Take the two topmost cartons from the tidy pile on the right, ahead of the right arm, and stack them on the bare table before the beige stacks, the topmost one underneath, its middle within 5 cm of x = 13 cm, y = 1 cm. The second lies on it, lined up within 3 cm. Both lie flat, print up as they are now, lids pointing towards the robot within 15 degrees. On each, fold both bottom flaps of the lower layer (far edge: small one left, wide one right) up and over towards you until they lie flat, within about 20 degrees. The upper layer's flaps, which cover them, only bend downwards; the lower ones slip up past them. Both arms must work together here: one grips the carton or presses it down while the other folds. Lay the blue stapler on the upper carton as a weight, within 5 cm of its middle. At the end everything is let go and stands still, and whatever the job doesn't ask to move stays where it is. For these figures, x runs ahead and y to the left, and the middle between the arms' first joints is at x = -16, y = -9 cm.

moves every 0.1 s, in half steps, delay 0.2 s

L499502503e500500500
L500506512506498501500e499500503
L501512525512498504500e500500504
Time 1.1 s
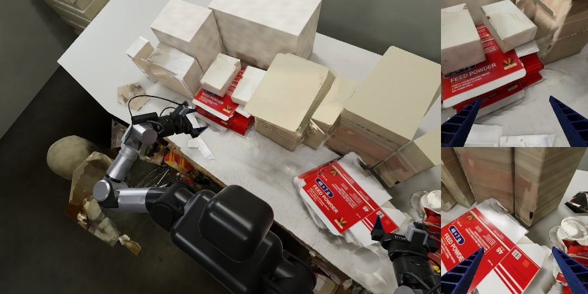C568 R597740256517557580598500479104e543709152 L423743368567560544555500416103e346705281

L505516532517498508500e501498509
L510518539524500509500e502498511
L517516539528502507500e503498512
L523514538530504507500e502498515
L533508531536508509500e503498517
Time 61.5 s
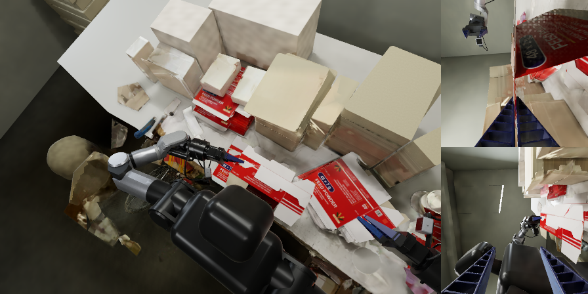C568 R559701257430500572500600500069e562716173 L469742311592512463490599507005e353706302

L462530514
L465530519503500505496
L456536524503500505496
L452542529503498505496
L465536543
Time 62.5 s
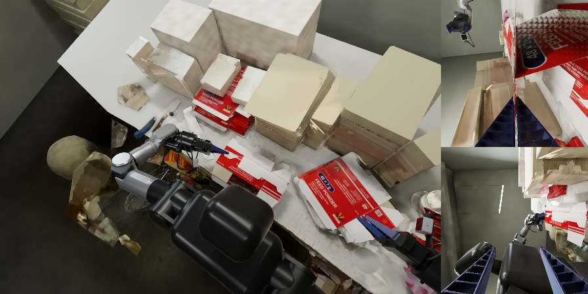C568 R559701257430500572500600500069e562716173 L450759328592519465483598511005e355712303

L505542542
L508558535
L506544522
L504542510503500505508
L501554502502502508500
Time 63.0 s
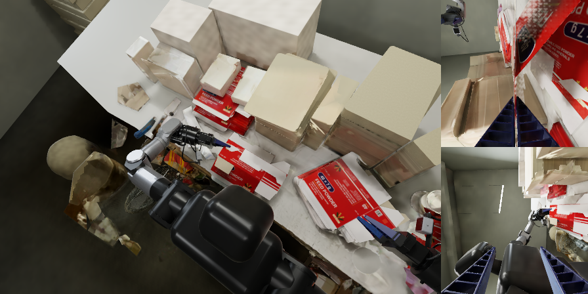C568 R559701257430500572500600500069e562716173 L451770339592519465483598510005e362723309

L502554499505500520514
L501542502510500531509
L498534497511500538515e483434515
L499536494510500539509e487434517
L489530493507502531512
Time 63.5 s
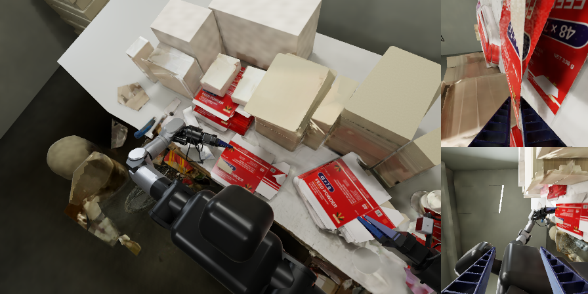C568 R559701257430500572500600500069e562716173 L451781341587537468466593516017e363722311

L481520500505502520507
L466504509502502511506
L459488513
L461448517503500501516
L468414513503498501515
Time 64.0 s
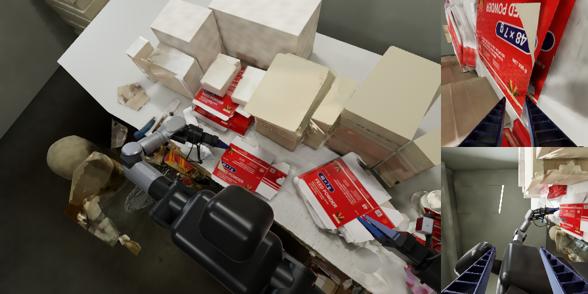C568 R559701257430500572500600500069e562716173 L446786342577555469448583520031e362710314

L461400510500502500532
L449406508498502501524
L465448508501500502514
L487490498
L499504494
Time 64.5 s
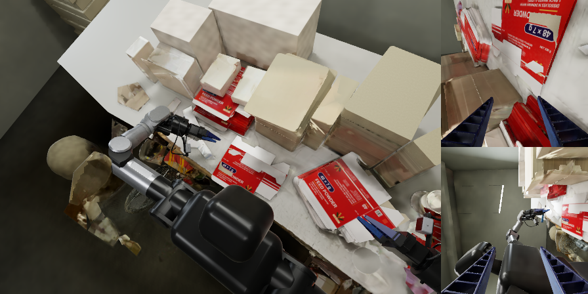C568 R559701257430500572500600500069e562716173 L435765346578555471448583520069e360691313

hold
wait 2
L497502502503502501500e500502500
L487508510508504505500e499504498
L475518520514506508500e497508499
L462524533523508511500e496508498
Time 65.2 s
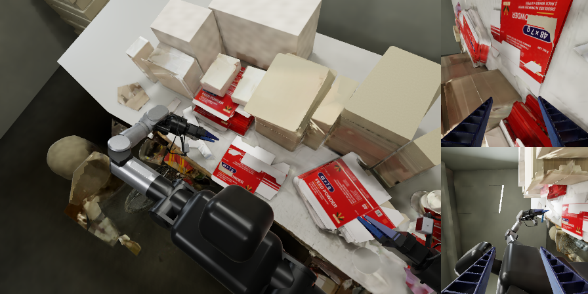C568 R559701257430500572500600500069e562716173 L434765346577557470447582522070e360689313

L445530543528510515500e495510496
L430536555533510520500e495514496
L416538566536512525500e494516494
L401536572538512528500e494516494
L388532578538510531500e493516493
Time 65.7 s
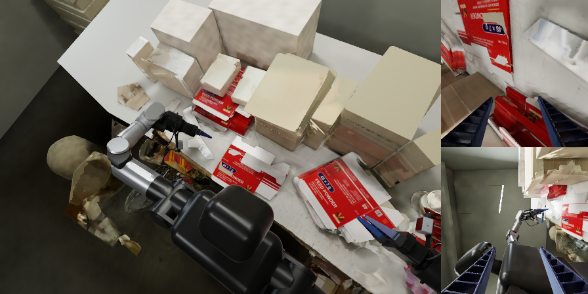C568 R559701257430500572500600500069e562716173 L420773356565574479440566545070e359691312

L373528580536508536500e492518491
L358522578535506537500e492518491
L349514571531506539500e492518491
L338512562526502543500e492518491
L341502551522500540500e494516490
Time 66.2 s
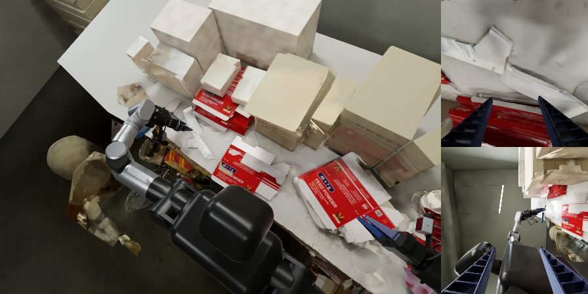C568 R559701257430500572500600500069e562716173 L392780374540592500432530567070e357695310

L340496537519498538500e494516490
L342494522513496537500e493516488
L352492507509496534500e494514490
L370488498505496532500e494512490
L386488490503494528500e495510491
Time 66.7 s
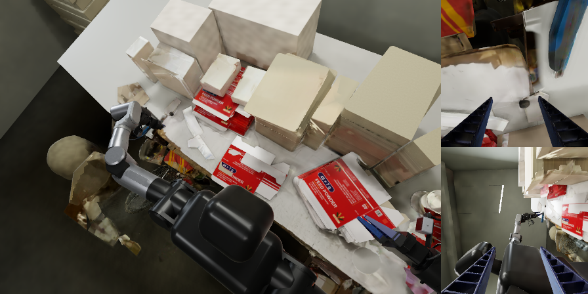C568 R559701257430500572500600500069e562716173 L346781386500598519430487570070e356700307

L410490487501494521500e496508493
L431494486499496514500e497506495
L460496492501496509500e498504497
L486498497e498502497
hold
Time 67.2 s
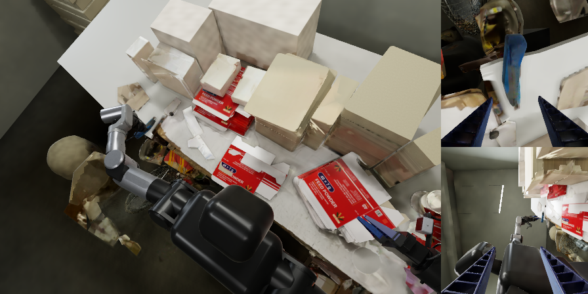C568 R559701257430500572500600500069e562716173 L322779383480596520431471567070e355702306

hold
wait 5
L491526501500508500500
L483550503500516500500
L487558498499508498494
L497550502499502498494
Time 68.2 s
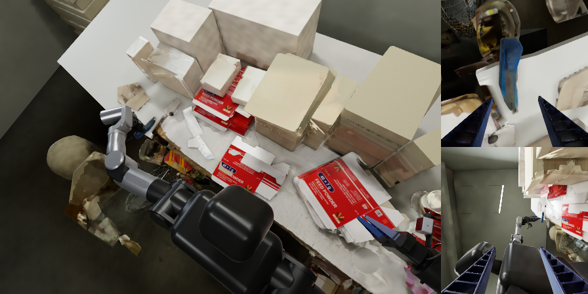C568 R559701257430500572500600500069e562716173 L320782384480595522435470570070e355704306

L499536503500500500488
L500524500500500500491
L500510500500500500460
L500504500500500500460
L500502500499500498460
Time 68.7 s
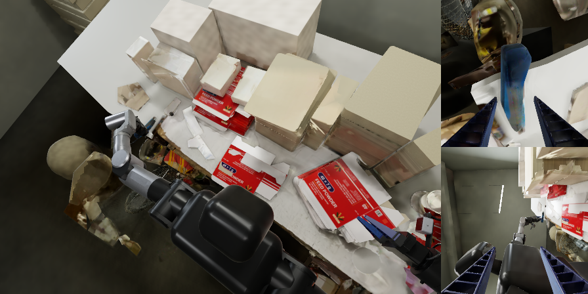C568 R559701257430500572500600500069e562716173 L319791384480595522436470571051e357710308

L502502499499500498461
L502502499500502500461
L502502499500502500461
hold
hold
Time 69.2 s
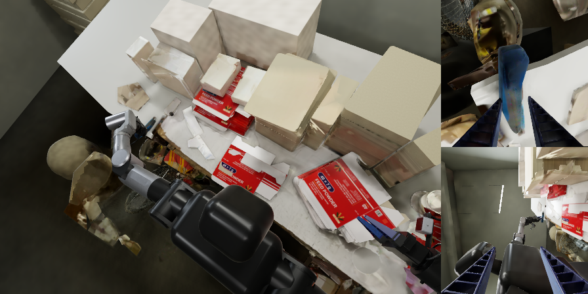C568 R559701257430500572500600500069e562716173 L319791384480595522436470571040e357709308

L515470493
L529440487
L531422490
L534426486
L519454493
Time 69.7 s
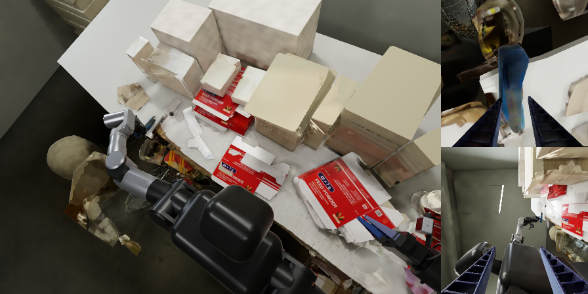C568 R559701257430500572500600500069e562716173 L322784382481596522435471571040e354703304

L508482502
hold
hold
L502498503
L502498503
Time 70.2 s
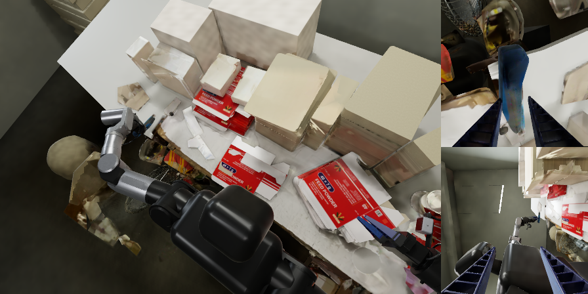C568 R559701257430500572500600500069e562716173 L326777380480596522436471571040e351697300

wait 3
L528500492497508499490
L557500482497514499490
L570500476498518501490
L543500483498514501490
L544500484498514501490
L555502478498516501490
L571502475497518499490
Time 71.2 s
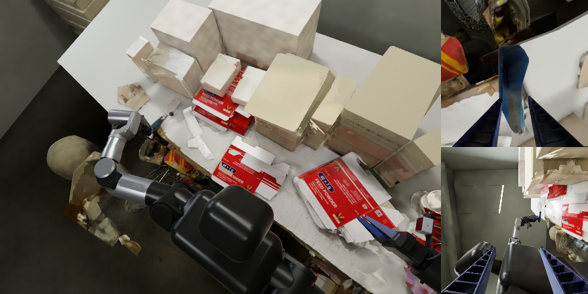C568 R559701257430500572500600500069e562716173 L338777377483596523445472578040e350696295

L543500483499512498490
L543500486500512500490
L555500478498516501490
L571500475497520499490
L542500484498512501490
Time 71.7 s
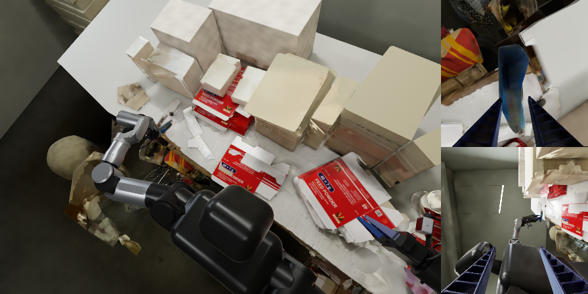C568 R559701257430500572500600500069e562716173 L350777373486596523453473584040e348696291

L543500486498512501490e500486500
L556500480498516501490e500484500
L570500476498520501490
L543500486498512501490
L543500486498512501490
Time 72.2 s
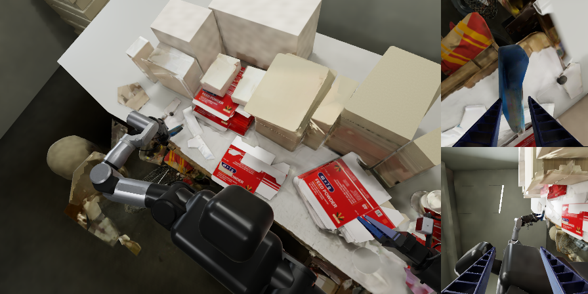C568 R559701257430500572500600500069e562716173 L367777367490597523467474591040e348694291

L556500480500514500490
L570500476499520498490
L544500484498514501490
L544500484498512501490
L558502481498516501490
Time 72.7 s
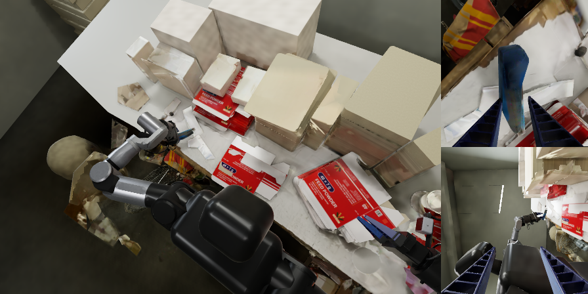C568 R559701257430500572500600500069e562716173 L381777362493597524479475595040e349693292

L570502476497518499490
L544500484498512501490
L544500484500512500490
L558502481500516500490
L571502478497520499490e520476537
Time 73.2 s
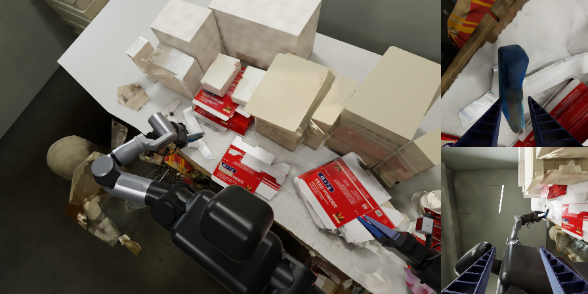C568 R559701257430500572500600500069e562716173 L394777358495597523490477597040e351690297

L543500486498514501490
L541502482498512501490
L556502477498516501490
L570500476497520499490
L542500484499512498490
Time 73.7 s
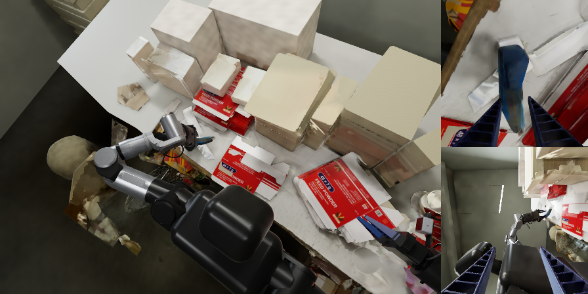C568 R559701257430500572500600500069e562716173 L408777353498598522503478598040e355686304

L542502481500512500490
L554504474498516501490
L567500471497520499490
L540502480498512501490
L540502478498512501490
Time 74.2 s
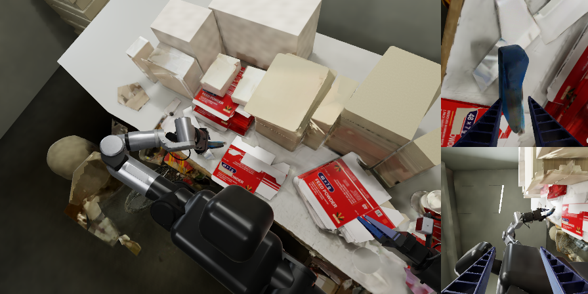C568 R559701257430500572500600500069e562716173 L422777348501598521517479596040e363680313

L552502470498516501490
L562502464497520499490
L539500479499512498490
L538502477500512500490
L551502469498516501490
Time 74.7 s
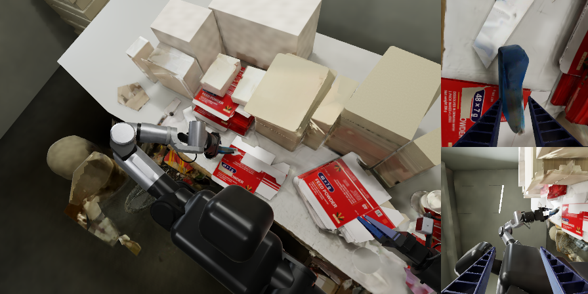C568 R559701257430500572500600500069e562716173 L435778341504598519529481594040e375673321

L563502461497520499490
L538502474498512501490
L537502473498512501490
L549502465497516499490
L561502458499520498490
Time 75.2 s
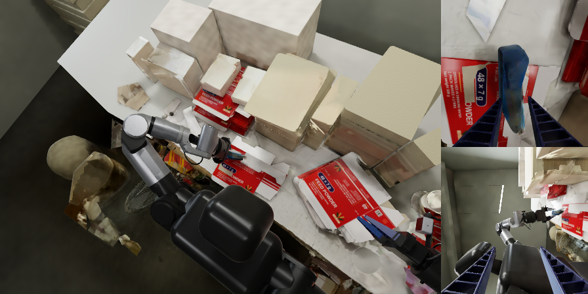C568 R559701257430500572500600500069e562716173 L447778334506598517541482590040e388668327

L537502473500512500490
L538502474498514501490
L550504467497516499490
L563502461499518498490
L536502478500510500490
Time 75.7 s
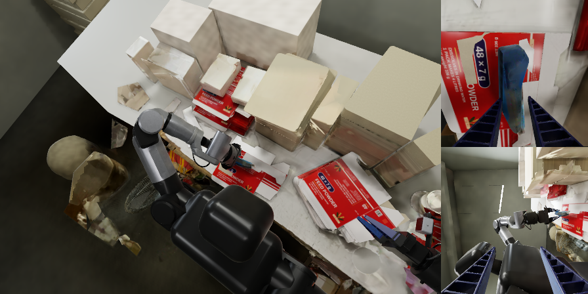C568 R559701257430500572500600500069e562716173 L459779325508599514553484584040e403665330

L537508480500508500490
L549518472500508500490
L548514475499508498490
L542520484
L544528484
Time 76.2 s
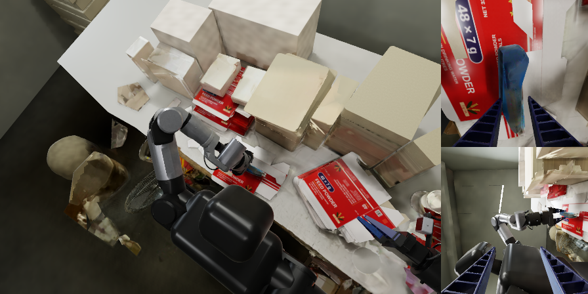C568 R559701257430500572500600500069e562716173 L471781317509599513561484578040e419666331

L532524487
L515516498
L504514502
L504512502
L501508502e495516508
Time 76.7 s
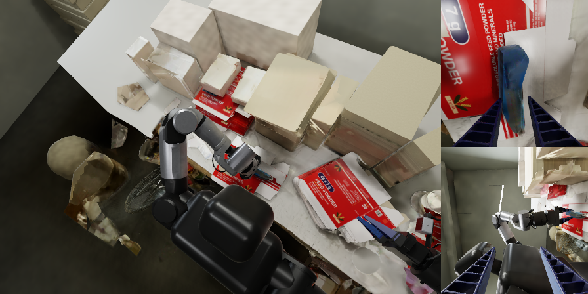C568 R559701257430500572500600500069e562716173 L478786314510599512561485578040e429669331

L499504503e493514507
L499504503500500500519
L499504503500500500519
L499502503500500500517
hold
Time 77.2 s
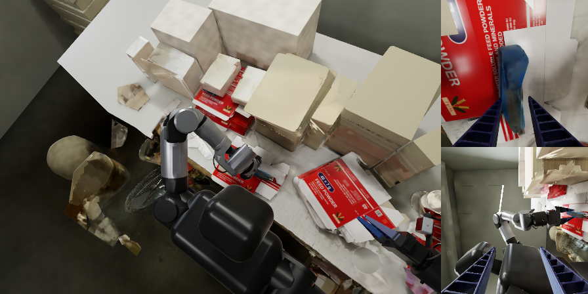C568 R559701257430500572500600500069e562716173 L478787314510599512561484578041e429671332

hold
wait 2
L500484500500500500508
L500468500500500500508
L499438503500500500505
L498418504
